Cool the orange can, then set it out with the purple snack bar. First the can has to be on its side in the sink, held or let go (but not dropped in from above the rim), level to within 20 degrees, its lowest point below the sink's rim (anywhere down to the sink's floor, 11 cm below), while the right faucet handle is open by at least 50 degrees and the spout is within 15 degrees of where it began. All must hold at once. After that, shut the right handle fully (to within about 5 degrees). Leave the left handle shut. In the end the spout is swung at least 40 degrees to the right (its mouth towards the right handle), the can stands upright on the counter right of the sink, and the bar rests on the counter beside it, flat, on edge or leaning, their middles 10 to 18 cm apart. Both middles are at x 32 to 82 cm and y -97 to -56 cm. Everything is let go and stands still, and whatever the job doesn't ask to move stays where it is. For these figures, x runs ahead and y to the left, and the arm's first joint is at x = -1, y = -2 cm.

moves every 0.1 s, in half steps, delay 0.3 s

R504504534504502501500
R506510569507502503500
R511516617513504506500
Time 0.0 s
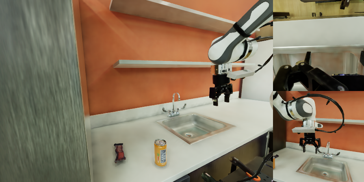C508 R614546396510599502407510464084e614438282

R517522652515506510500
R519528674515506510500
R522532684515506510500
R522534690515504510500
R523534692517504508500
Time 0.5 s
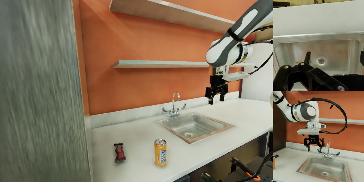C508 R615547407508599510406511467084e614436290

R524532694517504508500
R524530694518504507500
R524530694519504505500
R524530694519502505500
R526530695519502505500
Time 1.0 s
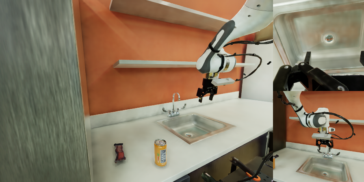C508 R618552440500597522404506473084e608436321

R526530695521502506500
R524530696522504508500
R523532698522504508500
R522532700521504509500
R521530701522502510500
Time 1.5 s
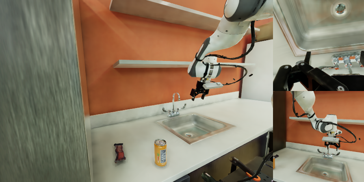C508 R621556472497594534403505477084e603446346

R521530701522502510500
R521530701522502510500
R518526679521502509500
R513524657518502509500
R506516607512500510500
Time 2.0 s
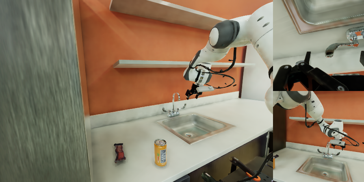C508 R624561500494589545402503481084e604460365

R501506570508500509500
R497498542504500508500
R496492525502500507500
R495490516501500506500
R494494511501500506500
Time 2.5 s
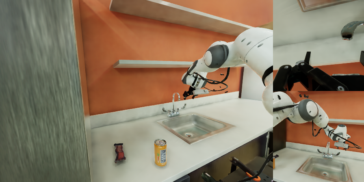C508 R627566523493584553402503482084e608480378

R497498507
R499502504
R500504503
hold
hold
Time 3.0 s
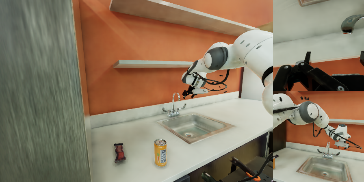C508 R626564525491584554402501482084e608482379

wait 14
R496526515
R491554531
R488576547
R485592560
R492588558
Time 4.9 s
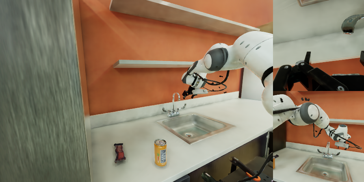C508 R626565526490584554402500482084e609485380

R500578551
R518550522
R534526496
R541508469
R540496447
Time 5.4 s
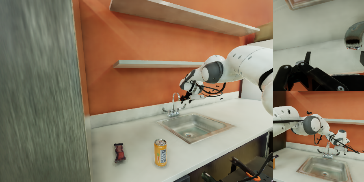C508 R623579532489584553402499482084e609498385

R526496423
R512496405
R497496392
R485496385
R472496385496496499500
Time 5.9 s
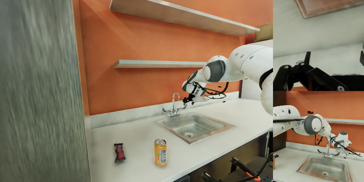C508 R629582529491583555401500484084e611497384

R463496386497496497500
R472496411
R481496434
R493496454
R501496467
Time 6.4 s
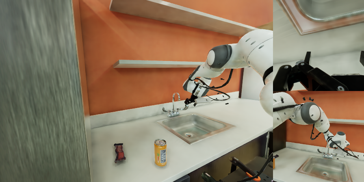C508 R627582515490583555401499484084e611481379

R504498475
R501500480
R500500487
R497500495
hold
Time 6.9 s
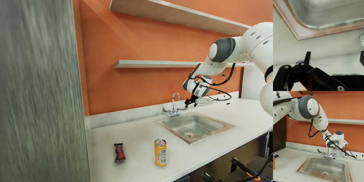C508 R626581509491583554401500483084e611476376

R499500504
R501500506
R501500506
R501500506
R501500506
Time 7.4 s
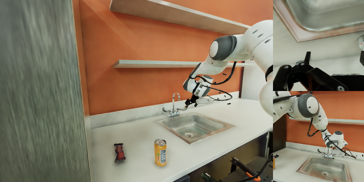C508 R625581507491584554402500482084e611474375

R501500506
R501500506
R501500506
R501500506
R501500506
R501500506
R501500506
R502502504
R502502504
R500504503
R502504501
R511478480
R518452458
R516426423499492502500
R508408388499482502500
R480416346497460503500
R457430314497442503500
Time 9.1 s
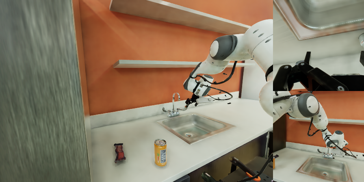C508 R627579507491583555401500483084e612472373

R437448293495428503500
R429460284496422502500
R419468284497420500500
R411474288499420502500
R402480293499422502500
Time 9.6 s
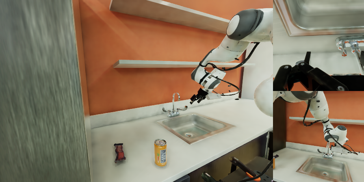C508 R624567487474581552410498457084e619456359

R398482298500426500500
R395486305500430500500
R391490310500434500500
R389492316502436501500
R388494320502440501500
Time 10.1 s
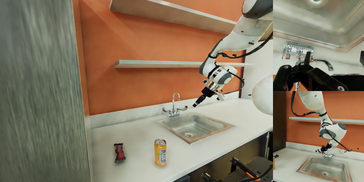C508 R607564456450580533441496419084e618444342

R386498326502442501500
R383500329501444498500
R382502334501444498500
R384502335503446500500
R385502336503446500500
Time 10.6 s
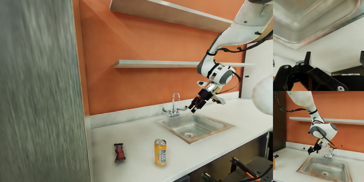C508 R584565429438578511478496402084e610438331

R388502339503446500500
R390502340503448500500
R393502342503448500500
R395504344503448500500
R398504346503448500500
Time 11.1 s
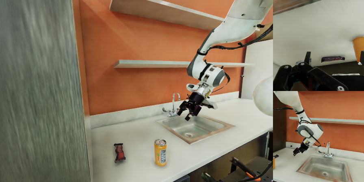C508 R559567403437577489514498401084e601436322

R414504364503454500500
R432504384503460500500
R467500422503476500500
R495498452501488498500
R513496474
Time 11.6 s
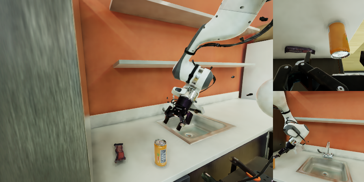C508 R536568379442576470546499411084e595435316

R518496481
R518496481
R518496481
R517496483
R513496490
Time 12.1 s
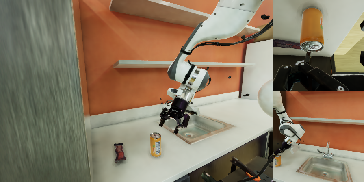C508 R531568373445576466553500415084e594435314

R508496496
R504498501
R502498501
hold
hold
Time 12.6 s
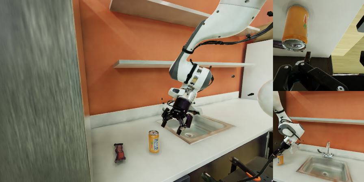C508 R533568370446577466553500415084e593435310

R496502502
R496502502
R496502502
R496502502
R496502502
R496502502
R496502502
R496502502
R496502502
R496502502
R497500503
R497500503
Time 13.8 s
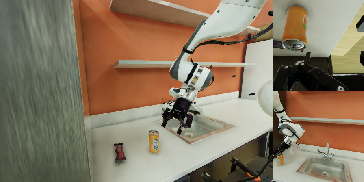C508 R534568370445576466553500415084e593435310

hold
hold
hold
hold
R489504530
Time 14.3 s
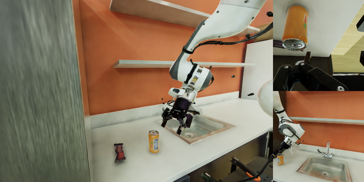C508 R533568371445576465553500415084e593435311

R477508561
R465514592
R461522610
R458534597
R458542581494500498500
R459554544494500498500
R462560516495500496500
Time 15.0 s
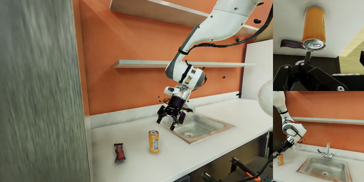C508 R528568382444577468553503415084e595436321

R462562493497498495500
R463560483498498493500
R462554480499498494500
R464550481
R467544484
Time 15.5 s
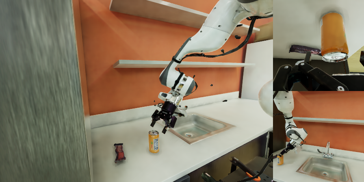C508 R521577388443575466553501415084e597442338

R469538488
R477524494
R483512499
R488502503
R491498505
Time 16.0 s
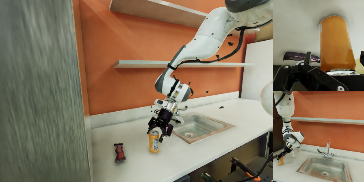C508 R516585384446576465554500416084e595445345

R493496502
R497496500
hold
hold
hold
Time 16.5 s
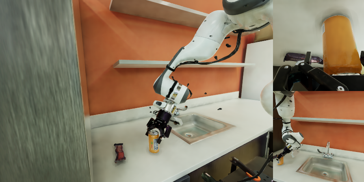C508 R514587384445576465554501416084e595447347

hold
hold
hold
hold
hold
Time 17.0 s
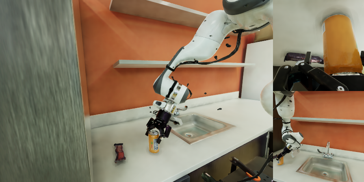C508 R514587384445576466553500415084e595446347

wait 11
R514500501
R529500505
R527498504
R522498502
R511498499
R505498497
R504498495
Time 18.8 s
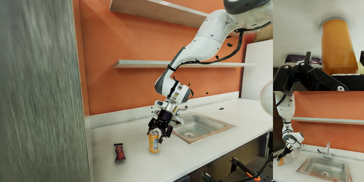C508 R516587385445577467552500414084e596446347

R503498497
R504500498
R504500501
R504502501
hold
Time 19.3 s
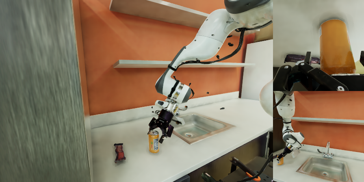C508 R517587385445576466553500415084e596446346

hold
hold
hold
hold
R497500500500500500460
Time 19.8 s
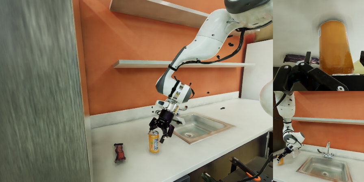C508 R518587385445576466553500415084e596446346

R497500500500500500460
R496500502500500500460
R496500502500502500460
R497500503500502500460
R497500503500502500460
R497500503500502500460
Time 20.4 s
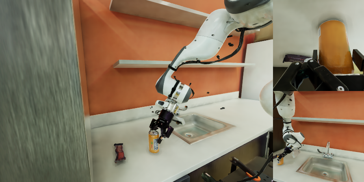C508 R517587384445576465554500416062e596446346

R497500503500502500460
R497500503
R497500503
R497500503
R497500503
R497500503
R497500503
R497500503
R497500503
R497500503
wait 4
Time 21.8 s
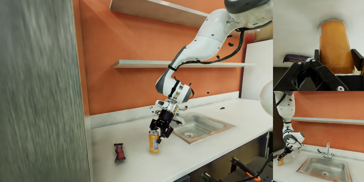C508 R517587385445576465553500415057e596446346

R503466503
R511430506501500498490
R542406528503502487490
R572392548507504475490
R615418571513508459490
R640450587515510446490
R655480594516512438490
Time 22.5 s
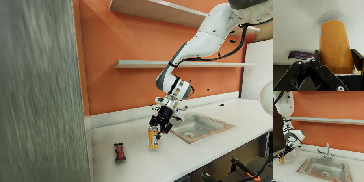C508 R517582387445577467552500414057e596444343

R657498598514514437490
R654508605514516437490
R650510610516516438490
R645514616517516437490
R641516618516516438490
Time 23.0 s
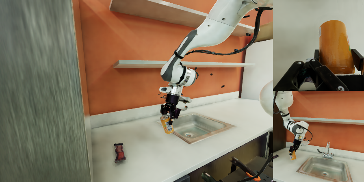C508 R543573407474595482542494410057e597439332

R640520620516516438490
R643522619514516437490
R644534618513516436490
R645544619514516434490
R635566606513516439490
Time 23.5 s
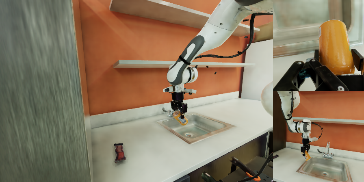C508 R571573428511599496529493404057e599442338

R624582594513514442490
R610602578511512448490
R600612567509510451490
R589622556508510455490
R584628549508508458490
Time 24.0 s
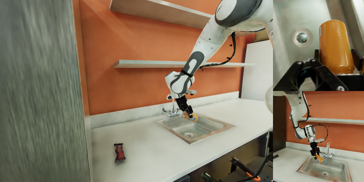C508 R595581446545589504516496401057e597451354

R576622543507506462490
R570612538506504464490
R553576530504502473490
R535542523502500478490
R523516516501498486490
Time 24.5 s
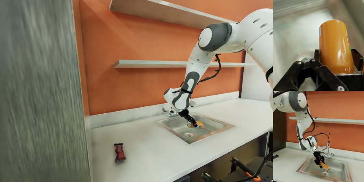C508 R609602453564577505508500400057e592466369

R518500512499498489490
R519496505499496489490
R522500502498496490490
R517506498498498493490
R511508496
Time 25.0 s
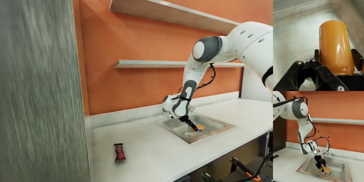C508 R612609457569572505506501400057e589475374

R507508498
R503504500
hold
hold
hold
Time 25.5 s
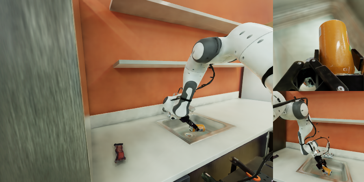C508 R614609457572570505507500400057e589476375

hold
R506472502502508514490
R513444506502516527490
R522404508504526547490
R527370508504532562490
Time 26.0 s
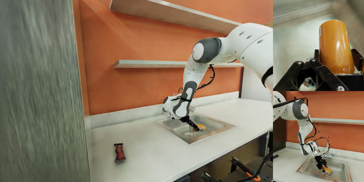C508 R615609457572570505507500400057e590475374

R534354509508536570490
R537354504511536573490
R544374499515536571490
R547396499519536569490
R557420505524538566490
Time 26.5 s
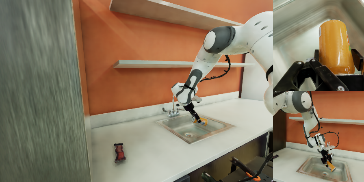C508 R622592462551586495485503401057e602466370

R564436513528540561490
R576452520532542559490
R584460526535544556490
R595466532537544553490
R603468541540546550490
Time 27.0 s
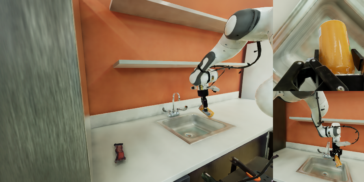C508 R637575464512599498457503410057e618457359

R614472553542544549490
R624478566544544548490
R631492577543538542490
R636504583544534538490
R634516589543528532490
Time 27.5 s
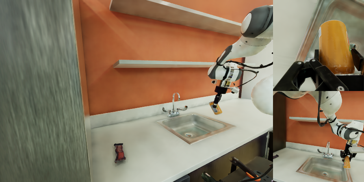C508 R659569468483597519430502429057e632457354

R633522594544526528490
R613534586537520522490
R592542577533516516490
R561550564525512510490
R540554555521508506490
